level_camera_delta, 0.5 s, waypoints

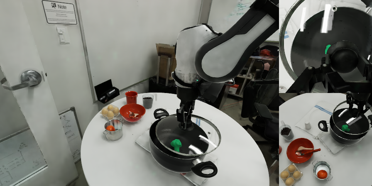R 184 348 421, 11 99 -6, -61 2 -79, 47. Camera 533, 0 46 89, 100 -1 0

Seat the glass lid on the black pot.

R474516512500500500460
